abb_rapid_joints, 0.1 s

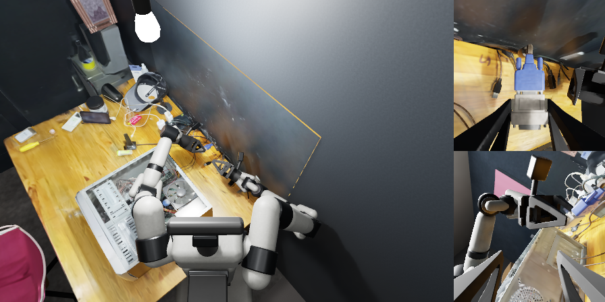R joints -14 46 -49 -99 94 -1 -48, 444 -8 176, 45 84 29, 54 0 -84, 61. L joints -28 14 -15 -87 -9 72 -81, 531 57 151, -2 -74 -67, -63 -51 58, 39. Camera -195 -29 1271, 54 -3 -84, -1 -100 3
T_ROB_R: MoveAbsJ [-13.7,45.9,-49.1,-98.6,93.8,-0.8,-48.1], vmax, fine, tool0;
T_ROB_R: g_MoveTo 61.1;
T_ROB_L: MoveAbsJ [-28.1,13.9,-14.6,-86.5,-9.0,72.0,-80.6], vmax, fine, tool0;
T_ROB_L: g_MoveTo 39.4;

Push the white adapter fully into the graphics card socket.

T_ROB_R: MoveAbsJ [-11.1,39.1,-46.9,-92.2,98.8,3.8,-56.0], vmax, fine, tool0;
T_ROB_R: g_MoveTo 61.0;
T_ROB_L: MoveAbsJ [-30.4,20.1,-16.4,-88.2,-2.6,77.7,-91.9], vmax, fine, tool0;
T_ROB_L: g_MoveTo 0.0;
